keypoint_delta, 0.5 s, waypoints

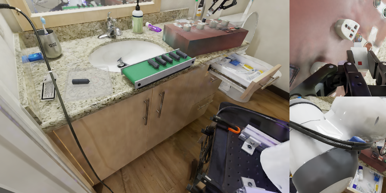R 361 175 834, -48 87 13, -73 -48 48, 24. Camera 354, 3 70 71, 100 -4 0

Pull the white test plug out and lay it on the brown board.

R506526456431457483484487478
